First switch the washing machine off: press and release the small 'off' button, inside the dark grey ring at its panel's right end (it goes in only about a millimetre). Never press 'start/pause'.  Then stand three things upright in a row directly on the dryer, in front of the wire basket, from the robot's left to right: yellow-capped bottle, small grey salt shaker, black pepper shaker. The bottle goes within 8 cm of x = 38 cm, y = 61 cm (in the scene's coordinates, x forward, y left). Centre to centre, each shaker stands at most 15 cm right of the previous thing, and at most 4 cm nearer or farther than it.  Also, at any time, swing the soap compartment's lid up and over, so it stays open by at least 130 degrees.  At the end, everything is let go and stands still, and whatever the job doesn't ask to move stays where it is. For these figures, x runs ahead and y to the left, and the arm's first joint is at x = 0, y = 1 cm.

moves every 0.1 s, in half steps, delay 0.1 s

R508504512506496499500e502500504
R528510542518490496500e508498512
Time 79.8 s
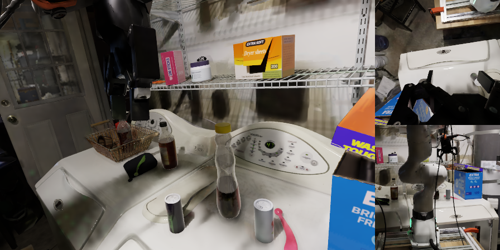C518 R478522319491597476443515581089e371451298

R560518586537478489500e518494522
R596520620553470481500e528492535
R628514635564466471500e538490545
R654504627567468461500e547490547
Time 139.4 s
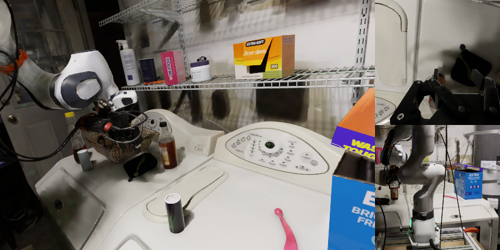C518 R444573421512597522417497555070e388450320

R564490416496516502500
R562494412497516500505
R559496409497516500505
R556498407497514500500
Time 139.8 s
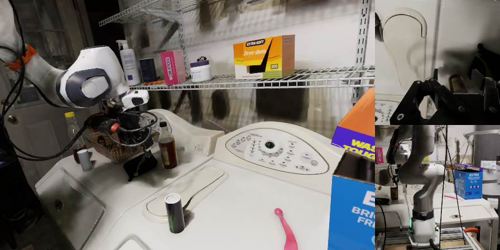C518 R455573411513597519423497564073e388449318

R554498403496514502500
R551500400496514502500
R548500400497514500500
R544504400497514500500
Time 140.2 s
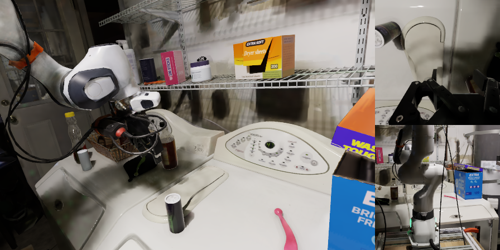C518 R464574399513598516430497572075e389449316

R541506397496514499500
R538506397496512499500
R535508395496512499500
R533510394496512499500
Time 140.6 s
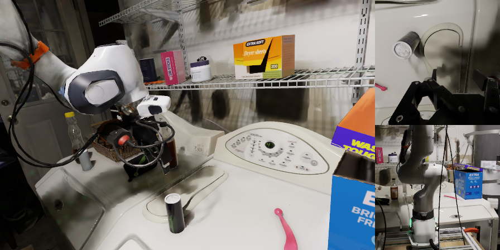C518 R472576387514598514438498578075e389449314

R530510398496510499500
R519504421497506498500
R515502433497504498500
R512500440498504496500
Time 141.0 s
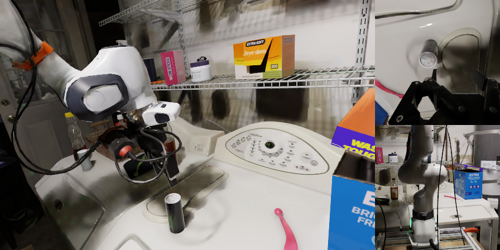C518 R478578375513599511444498583075e390449312

R509500443498502496500
R509500446500502497500
R507500452500502497500
R505498458
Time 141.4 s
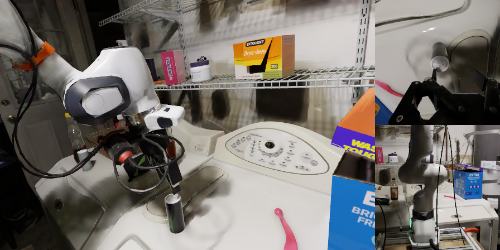C518 R480579369513599510448499585075e390449312

R504498462
R503498464498498496500
R503498467
R503500467498498496500
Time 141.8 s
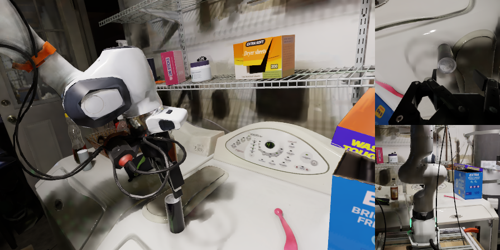C518 R481580366513599509450499586075e390449312

R500498472
R499498476
R498498480
R496498482
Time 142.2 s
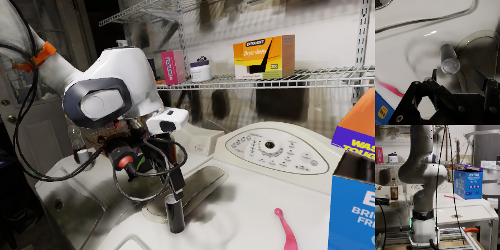C518 R482580364513599509451499587075e390449311

R496496482
R496496482
R497496485
R497494490
R498496496
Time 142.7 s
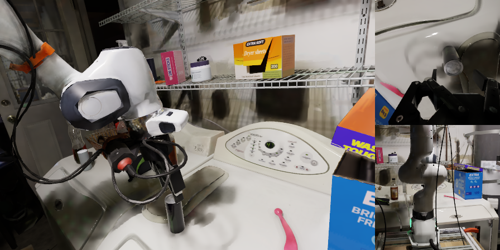C518 R482580362513599508450500586075e389449311

hold
hold
hold
hold
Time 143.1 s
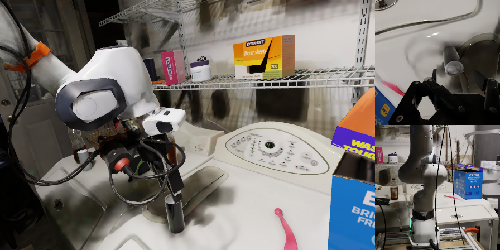C518 R481580362515599509449500586075e388449310

hold
hold
R502520501
R503536502
R503548502
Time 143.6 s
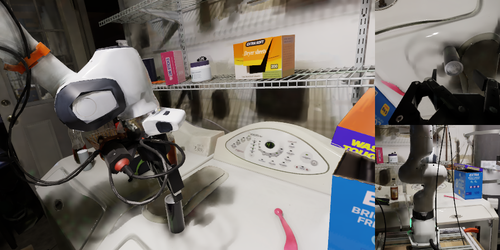C518 R481580362515598509449500586075e388449310

R503552502
R505550504
R505542504
R505536504
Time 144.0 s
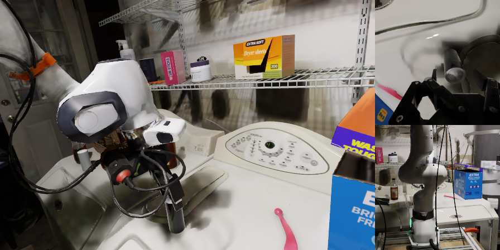C518 R481585362515598509449500586075e392449312

R505532504
R506530502
R506530502
R506526502
